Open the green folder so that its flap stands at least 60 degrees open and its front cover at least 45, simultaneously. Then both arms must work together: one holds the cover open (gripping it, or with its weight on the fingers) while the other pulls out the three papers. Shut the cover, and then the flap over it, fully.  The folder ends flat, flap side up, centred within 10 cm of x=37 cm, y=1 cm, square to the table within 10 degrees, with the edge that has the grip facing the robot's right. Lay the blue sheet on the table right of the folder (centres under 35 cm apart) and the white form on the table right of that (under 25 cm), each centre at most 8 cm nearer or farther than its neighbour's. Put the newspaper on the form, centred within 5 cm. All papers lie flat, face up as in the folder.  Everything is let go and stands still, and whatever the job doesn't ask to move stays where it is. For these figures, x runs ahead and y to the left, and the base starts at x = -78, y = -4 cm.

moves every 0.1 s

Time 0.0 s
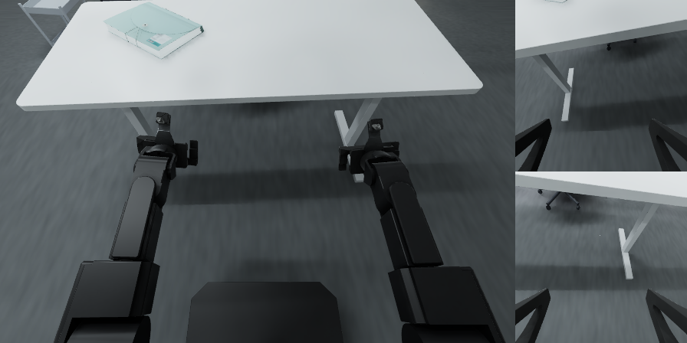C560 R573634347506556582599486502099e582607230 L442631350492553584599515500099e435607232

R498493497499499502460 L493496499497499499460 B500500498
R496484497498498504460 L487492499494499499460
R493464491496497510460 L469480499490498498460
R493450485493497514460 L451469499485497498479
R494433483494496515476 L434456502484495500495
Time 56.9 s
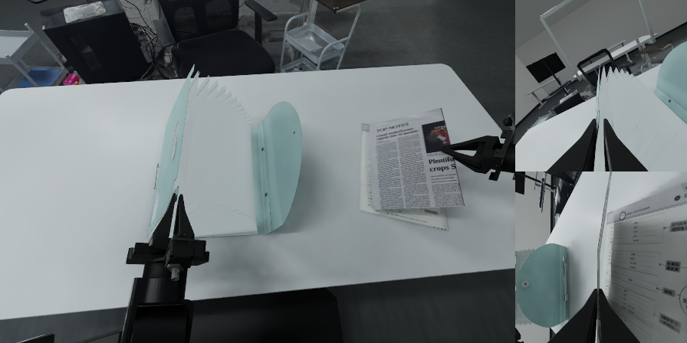C559 R608611329435551556559581494001e624580225 L468584289498495600588546504007e399589229

R510555491494501502500
R515550492495502501500
R512553492494502501499
R507550490493502501500
R504547489492502501500
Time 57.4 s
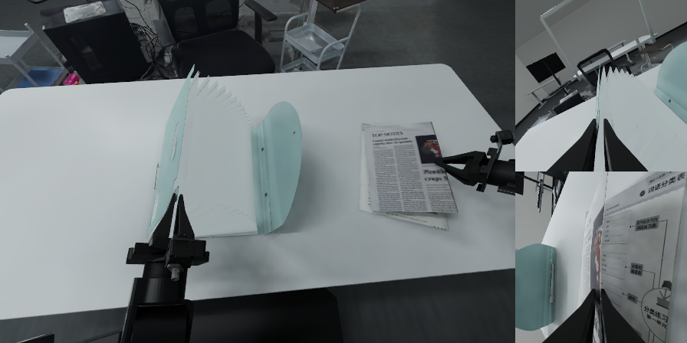C559 R614624329435549558558581495006e622582229 L468584289498495600588546504007e399589229

R500537488493501501510
R497530489493500500509
R495523489494500500507
R494515493496500501500
R494513493497499501500
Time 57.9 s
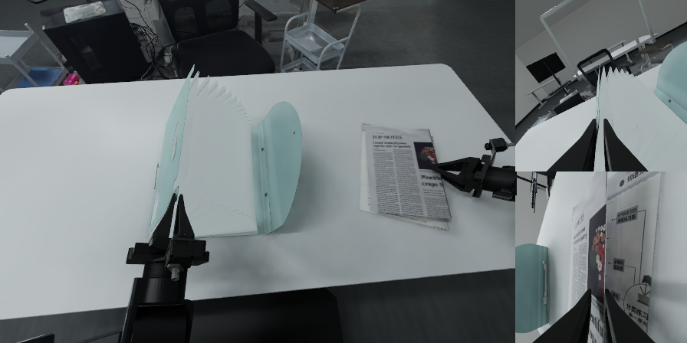C559 R615629328436552557558581492013e621583230 L468584289498495600588546504007e399589229

R494513493497499501500
R495511494497500501500
R497508495
R499504497
hold
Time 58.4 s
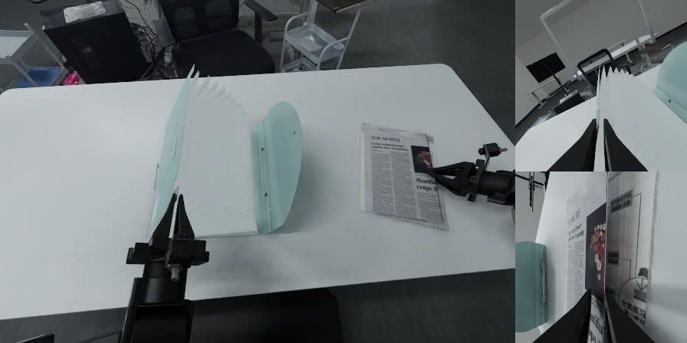C559 R613632326435553555557581490013e621584229 L468584289498495600588546504007e399589229

hold
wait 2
R507500499
R515499498
R524494498
R530486499
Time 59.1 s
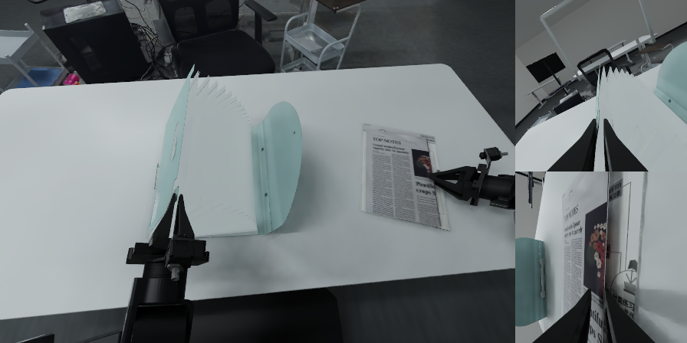C559 R616634324434553553557582489013e622583229 L468584289498495600588546504007e399589229

R526471501
R516456504
R489445506503497497511e516482484
R470447504502494496511e515483484
R451447504502490495506
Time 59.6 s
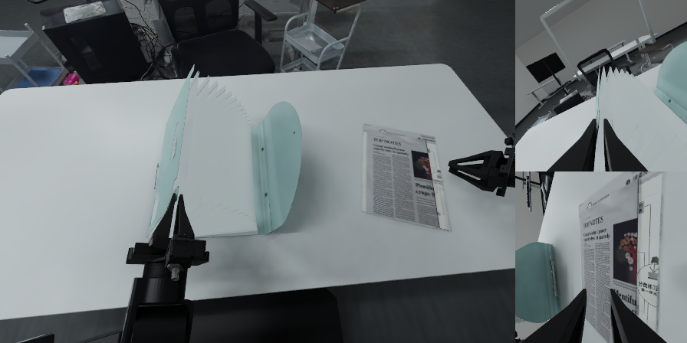C559 R616618324436557552558580484023e627577225 L468584289498495600588546504007e399589229

R441447506502490496500
R437446504502490496500
R439446503502490495500
R440446504502490495500
R439443506503490496500
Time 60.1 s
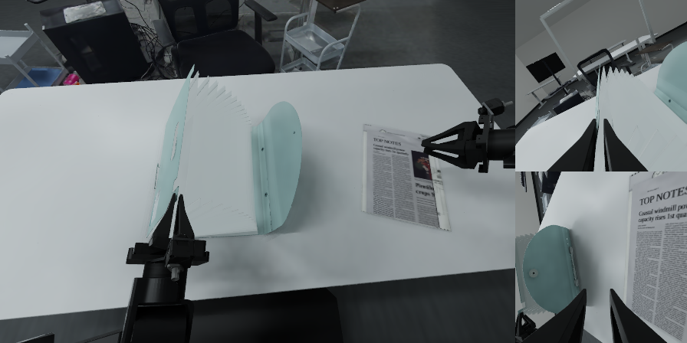C559 R588599326433562541562577485023e628575229 L468584289498495600588546504007e399589229

R440442506504490496500
R440445504503490496500e504485542
R439448503502490496500e501484549
R439450501502489496500
R436457501502490496500
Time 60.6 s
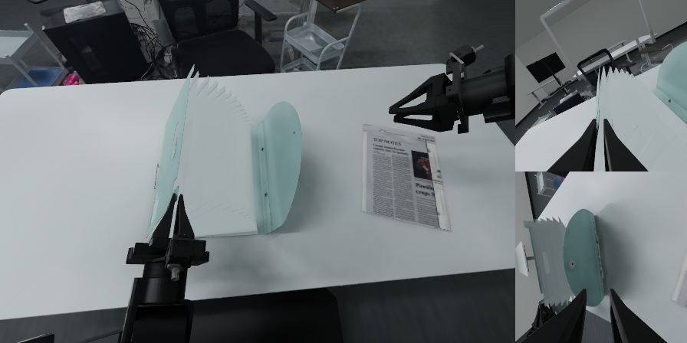C559 R561578329433568531569572490023e627570251 L468584289498495600588546504007e399589229

R430465500501490497500
R425474497501489498500
R428480498501490498500
R428492496500491498500e462491554
R429498497500492498500e457493549
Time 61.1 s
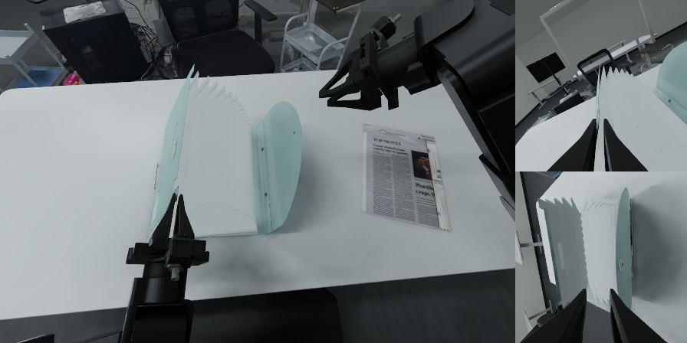C559 R530571330433571523572569496023e612568278 L468584289498495600588546504007e399589229

R431505494498491497500
R432508498499493498500
R434511499498494498500
R435512500497494497500
R439511502498495497500
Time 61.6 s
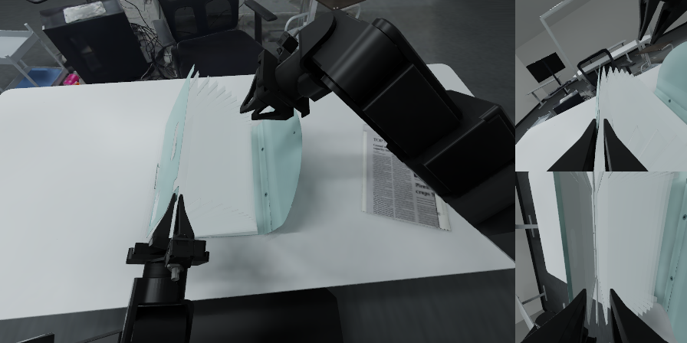C559 R492577326434575510575566503023e585569295 L468584289498495600588546504007e399589229

R444510503498496497500
R463508502498497498500
R477504504
R493500506
R499498505
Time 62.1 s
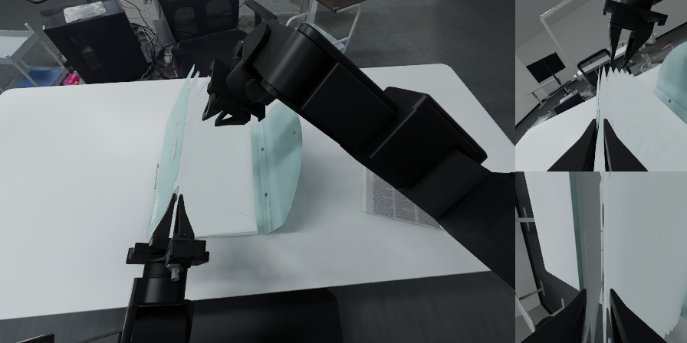C559 R478581326435576505576564504023e570569300 L468584289498495600588546504007e399589229

R500495503
R500495503
R500497502
hold
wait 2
R497507498
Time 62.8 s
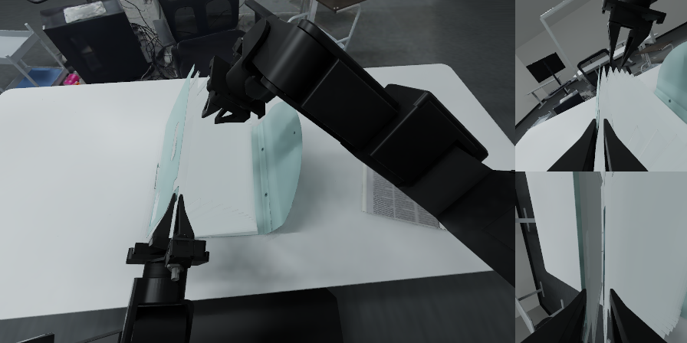C559 R478580327435576506576564504023e570568300 L468584289498495600588546504007e399589229

R494514496500500499500
R487531490499499498500
R481545485498499498500
R477550485496500498500
R474545490496500499500
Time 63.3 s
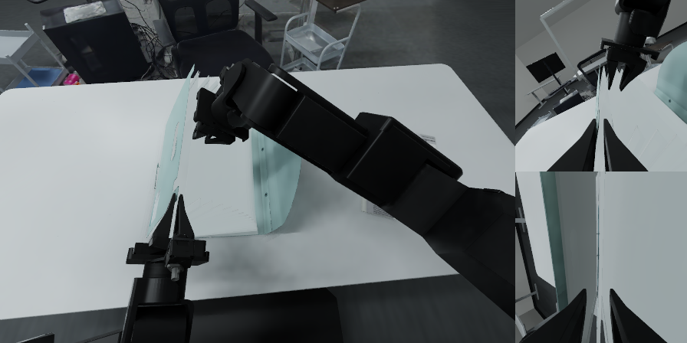C559 R469595325437577508577563506023e564576296 L468584289498495600588546504007e399589229

R477533494
R482527495
R487518496
R489511496
R493506496
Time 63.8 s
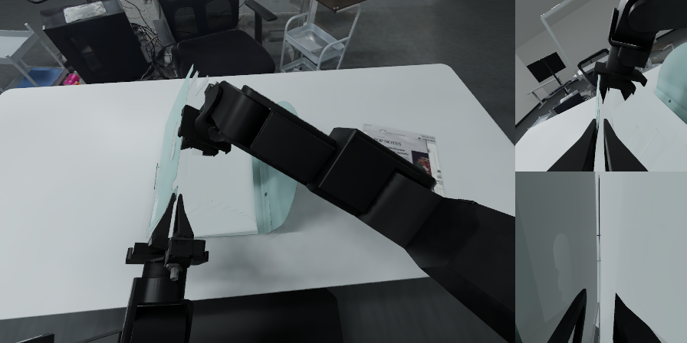C559 R462602324437578507578563505023e557579293 L468583289498495600589546505007e399589229

R497505496
R498504496
R498504495
R498504495
R498504495
R498503495499500500477
R498501497500500500477
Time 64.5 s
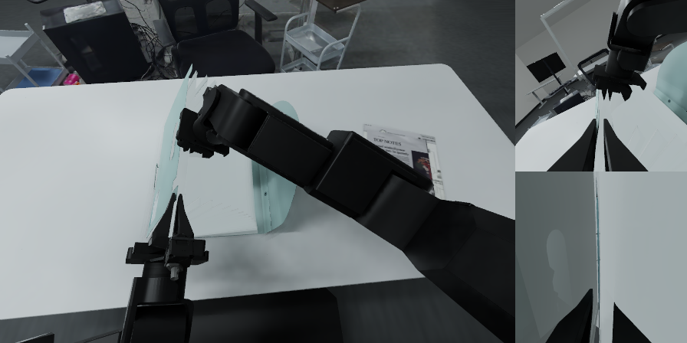C559 R461604323437578506578563505006e556580293 L468584289498495600589546504007e399589229

R500500500500500500490
R502500501
R502500501
R502500501
R507494501
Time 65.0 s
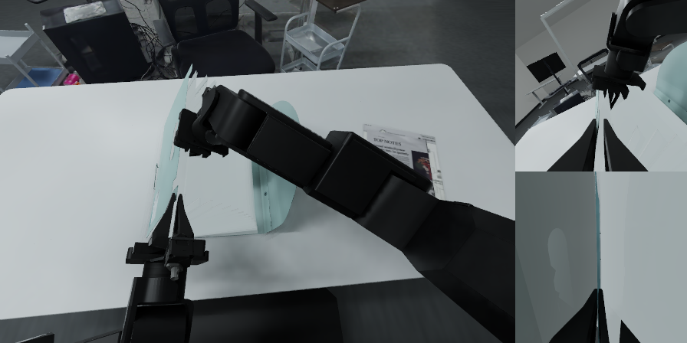C559 R460604323437578506578563504001e556579293 L468584289498495600589546504007e399589229

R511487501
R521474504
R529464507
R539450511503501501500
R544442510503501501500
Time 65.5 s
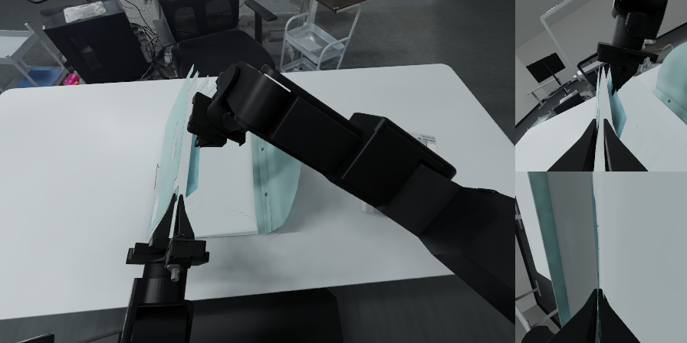C559 R469594322438579503579562503001e563575296 L468584289498495600589546504007e399589229

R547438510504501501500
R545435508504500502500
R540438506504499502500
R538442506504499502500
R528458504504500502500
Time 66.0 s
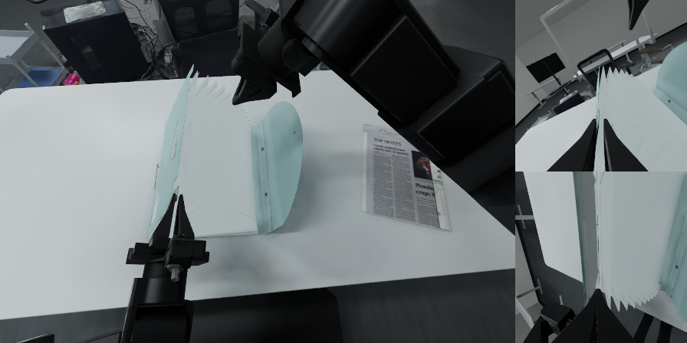C559 R492566325438578505579562503000e581558304 L468584289498495600589546504007e399589229

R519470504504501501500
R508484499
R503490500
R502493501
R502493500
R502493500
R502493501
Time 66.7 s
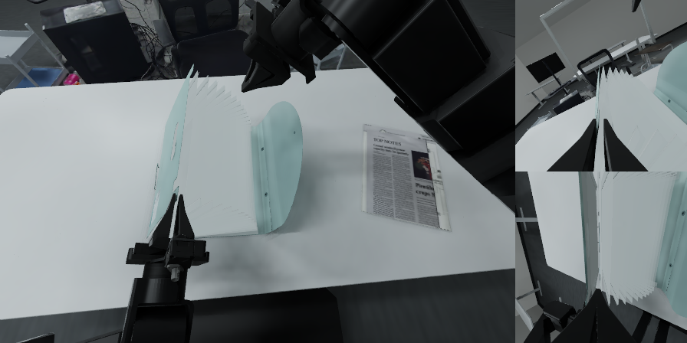C559 R494562325438578506579562504000e584554304 L468584289498495600589546504007e399589229

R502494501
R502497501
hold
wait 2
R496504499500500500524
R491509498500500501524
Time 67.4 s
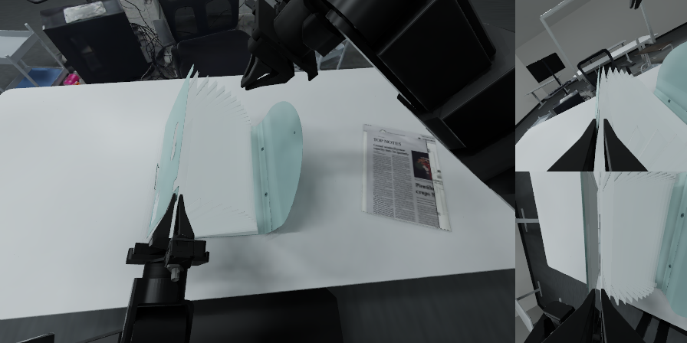C559 R495561326438578507578562504013e583555304 L468584289498495600589546504007e399589229

R479524493499499501519
R467537488
R461544484497498501500
R462546487497499500500
R473536491497500499500
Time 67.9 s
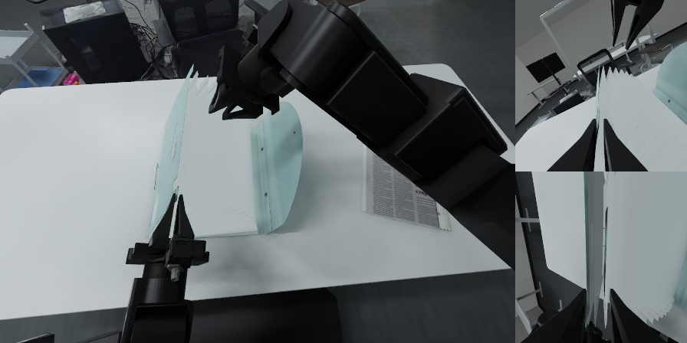C559 R481575322435576507576564506023e574566301 L468584289498495600589546504007e399589229

R481527493497500499500
R491514498
R495510497
R496508497
R496507498
R496507498
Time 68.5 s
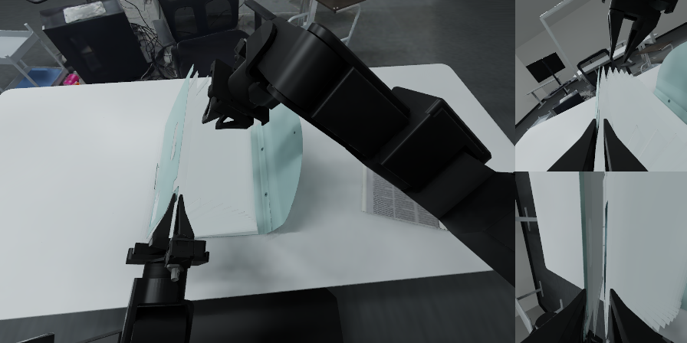C559 R479578321435576507576565506023e571569300 L468584289498495600589546504007e399589229

R496507498
R497506497
R498503498
hold
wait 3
R498506500
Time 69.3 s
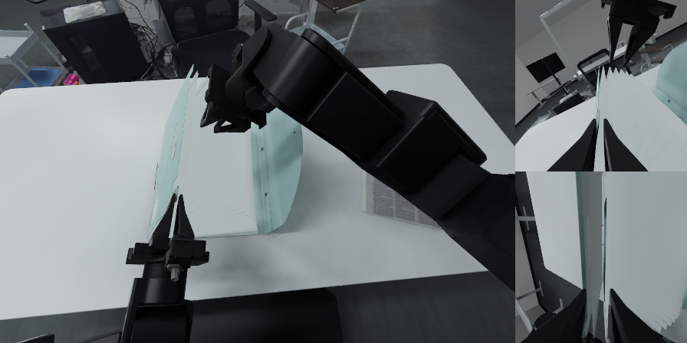C559 R478580321436576507577564505023e570570299 L468584289498495600589546504007e399589229

R495511500
R490525498499500499500
R485535498
R482539496
R481538497497500498500
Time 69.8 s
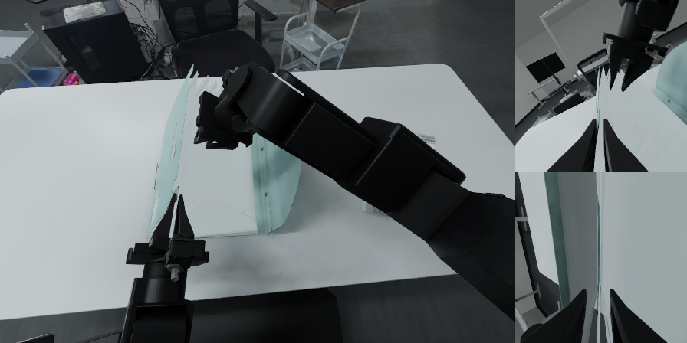C559 R471593320436577507577564506023e566577294 L468584289498495600589546504007e399589229

R479533498
R478530499
R483523498
R488516498
R490506501
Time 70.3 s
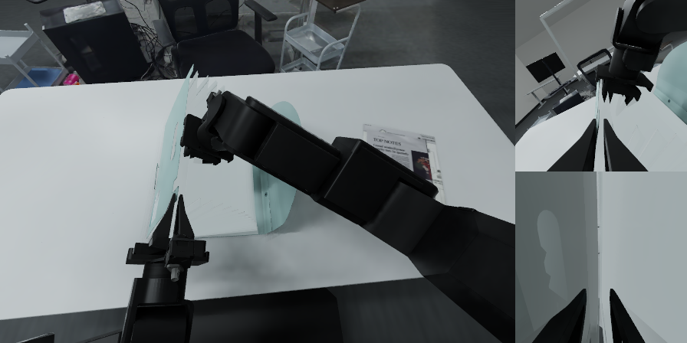C559 R462604320437578506578563505023e558582291 L468584289498495600589546504007e399589229

R490503500
R494502499
R498501499
hold
hold
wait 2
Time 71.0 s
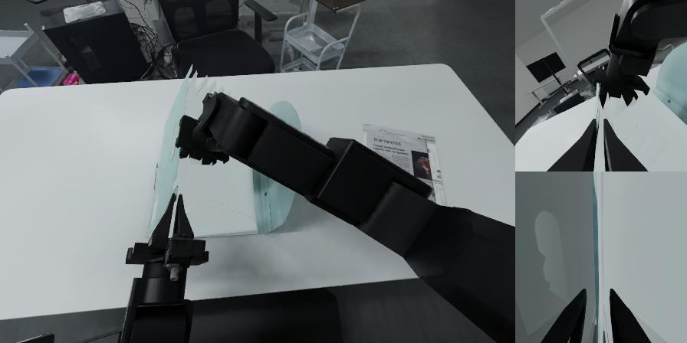C559 R461605320437578506578563504023e556582291 L468583289498495600589546504007e399589229

R499499499500500500477
R499499499500500500477
R499499499500500501489
hold
hold
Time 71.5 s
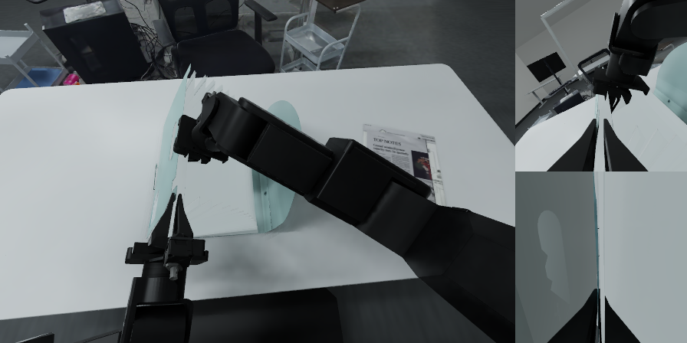C559 R460604320437577506578563505001e556582291 L468583289498495600589546505007e399589229

hold
R506495499
R511489500
R521475502
R531464506
R542449512503501500500
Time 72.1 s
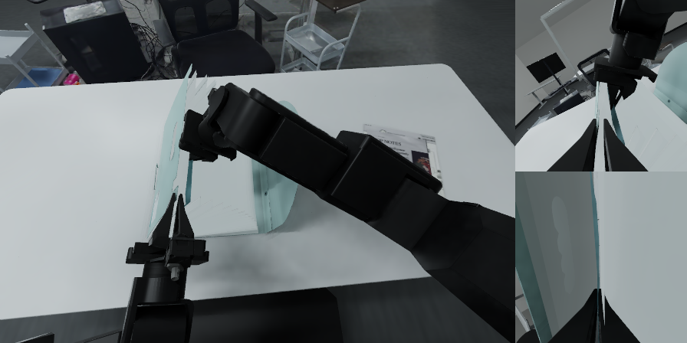C559 R467597317438578503578562503001e561578293 L468583289498495600588546504007e399589229

R548440513504501501500
R550436513504501501500
R550437510503501501500
R546440510504501501500
R543443509504501502500
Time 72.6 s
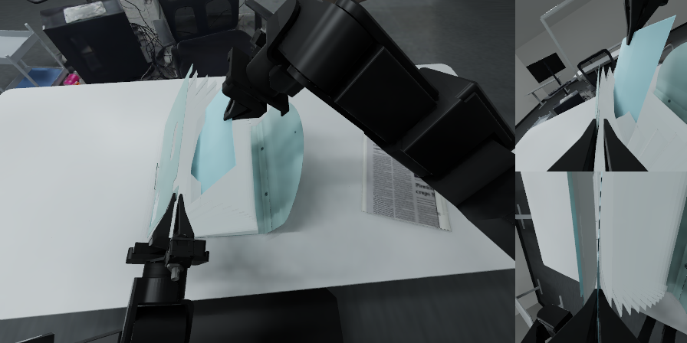C559 R487574321438579503579562503001e577563302 L468583289498495600588546504007e399589229

R531457505504500502500
R521469504504500501500
R511484500
R506488502
R505492502
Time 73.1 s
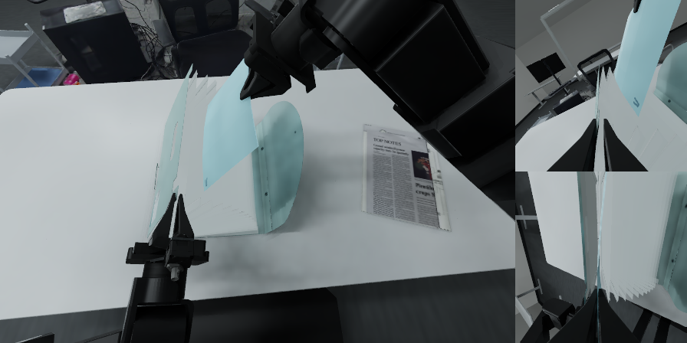C559 R494563322438578505578562504001e584556304 L468583289498495600589546504007e399589229

R505492501
R505492501
R505492501
R504493502
R502496501
hold
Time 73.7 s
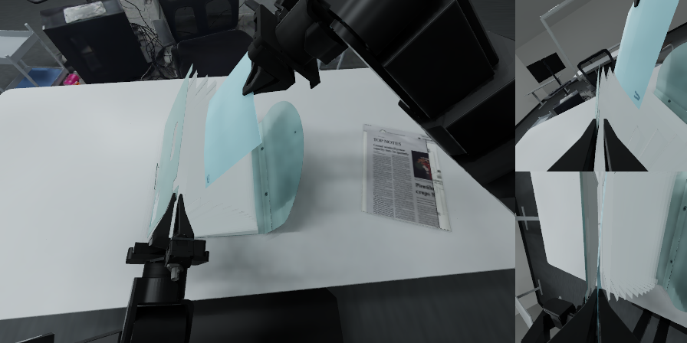C559 R495561322437578506578563505001e585555303 L468583289498495600589546504007e399589229

hold
hold
R507500501500501501500
R514500502500502502500
R533502504500504504500
R546505503499504505500
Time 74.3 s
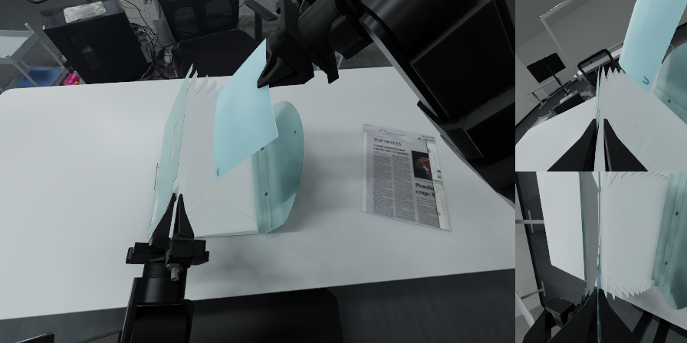C559 R504560324434575509575566504001e593556299 L468583289498495600589546504007e399589229

R559508505498507506500e556514460
R563506507499508506500e556511454
R567504510501509506500
R565506507500508507500
R565508506499508507500
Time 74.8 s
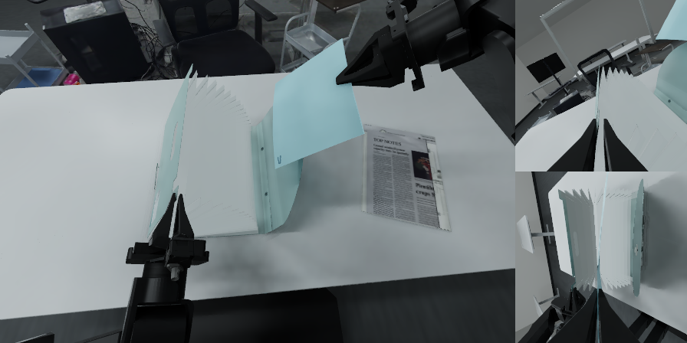C559 R535560326427566517567575498001e618562277 L468583289498495600589546504007e399589229

R567508508498509507500
R564512511497510507500e533498450
R559518511497510506500e527496453
R545533510497508502500 L504502501500499503500
R527544506496505502500 L507504501500499506500
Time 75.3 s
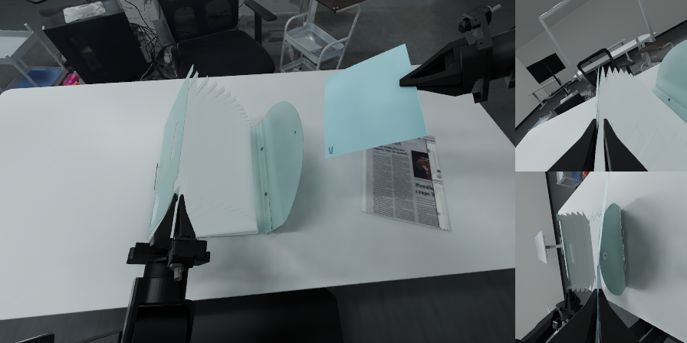C559 R560566329423559525559581493001e630563255 L469584289498495600587549504007e400590229

R507560502495503502500 L516508502500498512500
R498569502496503501500 L524513503500497517500
R490575499496501502500 L533523504500497519500
R488577497495500501500 L538529505500498522506
R489575496494501500500 L537537505497499524500
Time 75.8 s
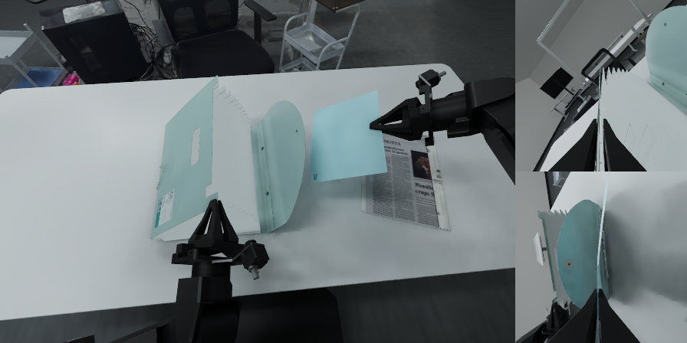C559 R558594331423557527558581494001e626574247 L484593290498496600565576505006e411598226

R489569496495501500500 L535540504497500524500
R489562495495501500500 L529540504492503522514
R489558495495501500500 L525540505487505520512e513506501
R498553494495501500500 L520533504487506518507e509504504
R506551492495501500500 L518532504486505517500
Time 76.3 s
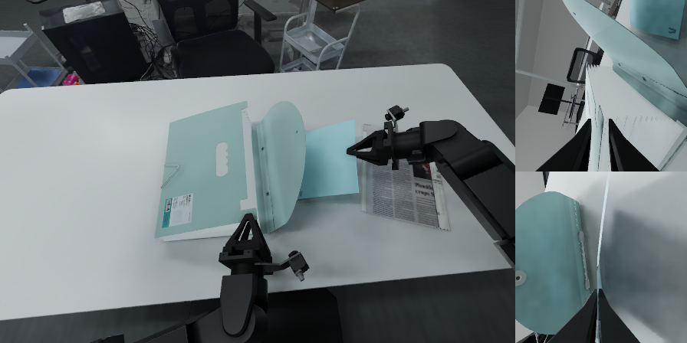C559 R555616331422557526557582493001e620581246 L497613290504517598532593482017e419602226

R513550492495501499500e491512491 L516532506486504517500
R512548491495501499500e489512493 L515533506486503517500
R509547491494502499499 L513531505487502515500
R509547488493503498499 L510528504488502513500
R505539487493502498512 L506519504492501509500
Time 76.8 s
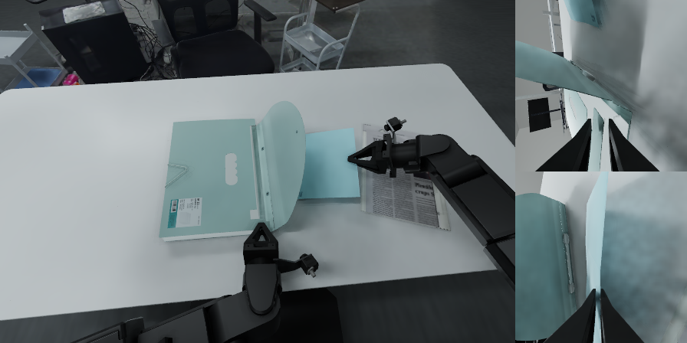C559 R559625332422556527557582495005e618584245 L503630290500543590505590457017e425604231

R503532486493501498511 L504511506496500505500e510504498
R500525486494501499508 L502505505498500503500e507503496
R496514492496500500500 L500502505
R495510494 L500502501
R495510494 L500502501
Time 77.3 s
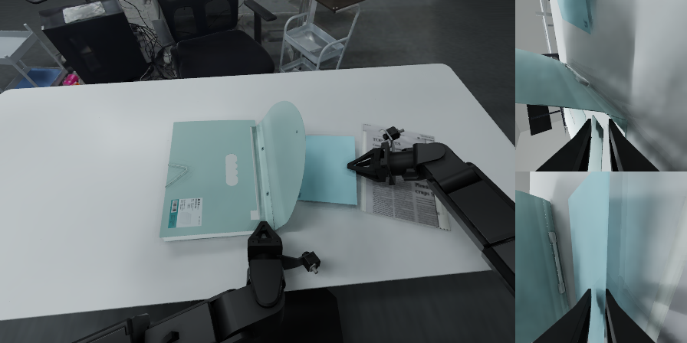C559 R561631330423558526558581491013e617584244 L504631292499545589501589455017e427605231

R496508495 L500502501
R498506496 L500502501
R500505497
R500502499
hold
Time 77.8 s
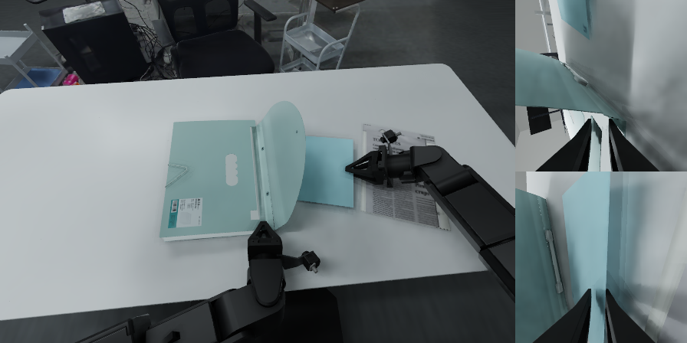C559 R560633329423558525558581489013e617585243 L504632292499545589501589455017e427605231

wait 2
R507500498 L500500500500500500506
R515500497 L500500500500500500506
R525495496 L500498492
R532490497 L501495484
R527474501501502499500 L498487471499500496539
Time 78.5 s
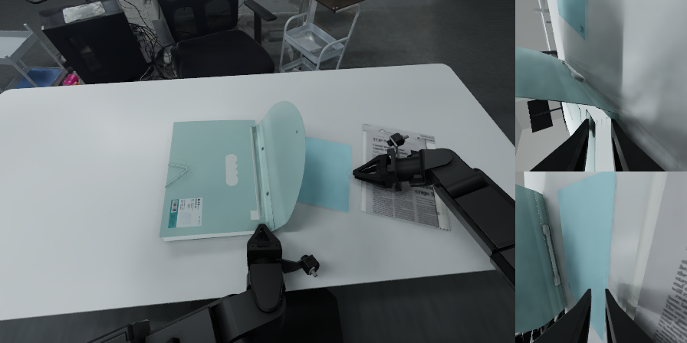C559 R566632326422559523558581488013e619583241 L503632288497545589501589455029e426604227

R514462502 L495478464499500492539e487495466
R487457498505501500487 L481463461499499484525e470486458
R469459495506501500487 L466455461497497479506
R449463487505500501500 L454452472499498480500
R438463487506500501500 L452454480500498480500
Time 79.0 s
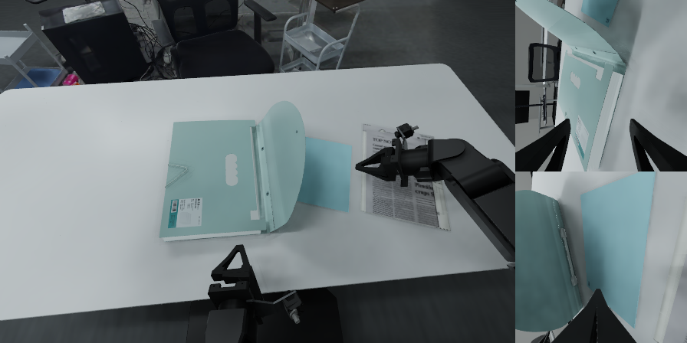C559 R561621324426561528559579484000e622581238 L494618272507547588524585452060e413598212

R427462484506499502500e474525501 L462466488500499486500
R425463482505499502500e468527506 L474477492499500492500
R429462485506500503500 L489486498500500495500
R436462488506500502500 L495490500
R441462494506501501500 L497494501
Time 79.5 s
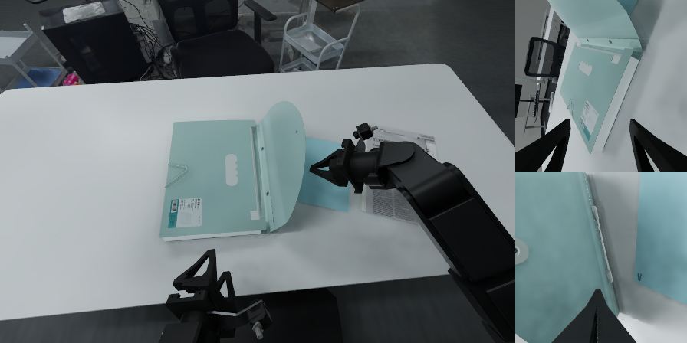C559 R527609317429562534559578481000e605593243 L483610268512547588536580452060e400589209

R440460498507501501500 L497495501
R437466497505499498500 L497495501
R437474496503497496500 L497495500
R436484496502496495500e448503544 L498496500
R439494496501497494500e445502536 L500497500
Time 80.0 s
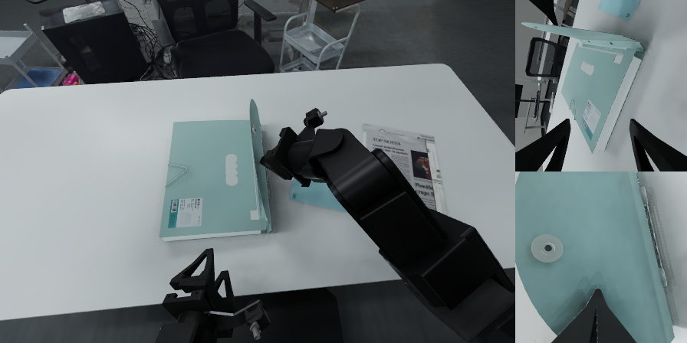C559 R499601315436567537566573482000e583598261 L482609268512546588536580453060e400588209

R440510494498497494500
R447521498499499492500
R457532500499500492500
R462537499498500492500
R473541500499504493500
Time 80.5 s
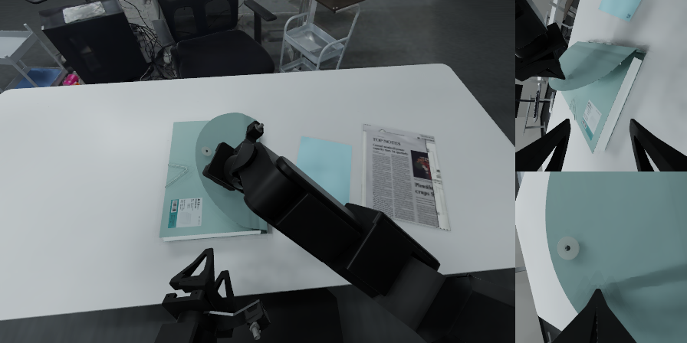C559 R475612315444574538574565483000e561600266 L482608268513546588536580453060e400588209

R478542498500507494500
R486538494499506496500
R491528496499503498500
R499519501
R501515502
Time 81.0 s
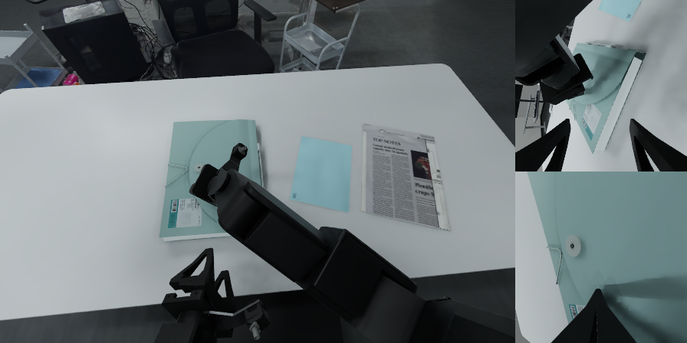C559 R469626313449576541576562479000e553604258 L482608268513546588536580453060e399588209

R502509502
R502503503
R503502503
R503502503
R503502502
R503502502
R503502502
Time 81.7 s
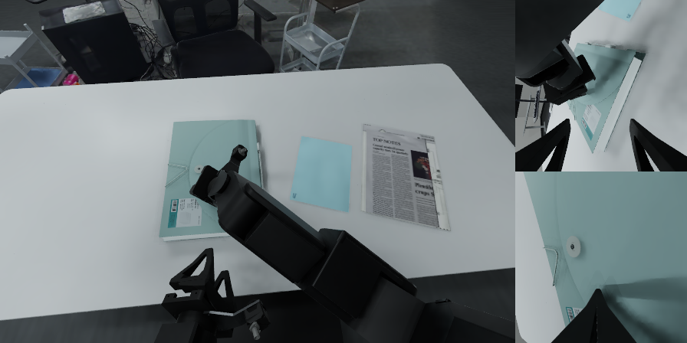C559 R468627313449576542575562479000e552604258 L482608268513546588536580453060e399588209

R503501502
R502501501
R502501501
R502501501
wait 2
R502494500
R504487500
R511472499501500500540
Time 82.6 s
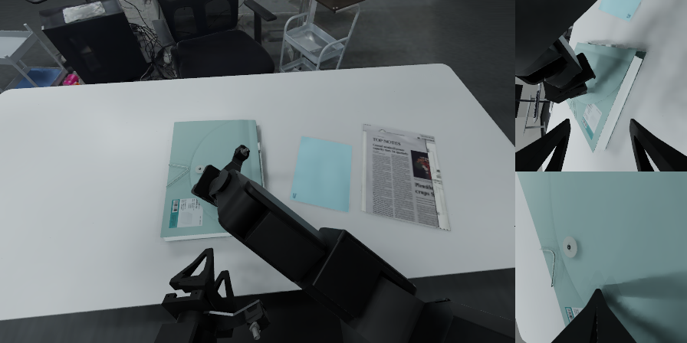C559 R470627313451577540576561476000e552604258 L482608268513546588536580453060e399588209

R517458498503499501540
R532452499508499505540
R542454496510500508531
R554462490508502508517
R557465486507503508507
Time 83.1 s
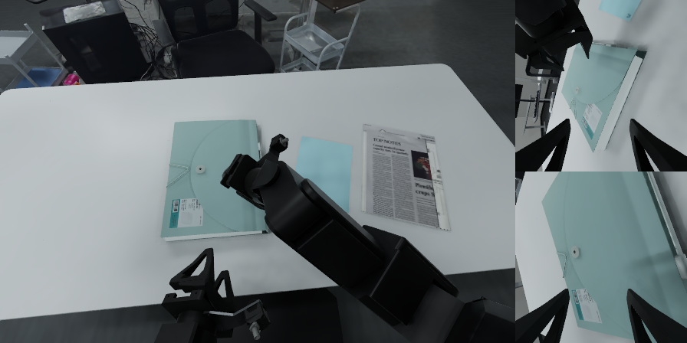C559 R491612310449573546572565476059e570603256 L482608268513546588536580453060e399588209

R557463485507502508500
R556462486507502509500
R552464488507502508500e540498461
R548468487506502507500e532498459
R533475490506502505500
